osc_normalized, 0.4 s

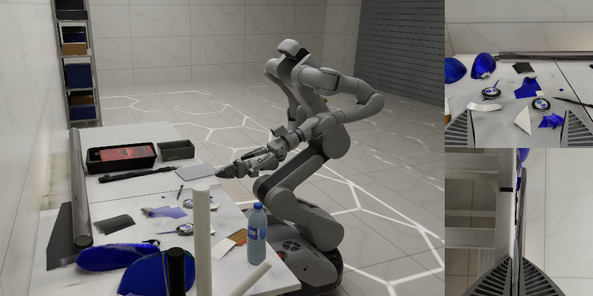R 363 -71 7, 99 16 1, -1 2 100, 8. L 338 264 194, 93 1 -37, 1 -100 -1, 119. Camera 976 1689 831, -32 -88 -34, -94 34 0

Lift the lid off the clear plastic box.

[0.002, 0.003, 0.000, 0.004, 0.011, 0.001, 0.51, 0.000, 0.000, 0.000, 0.000, 0.000, 0.000, -0.98]
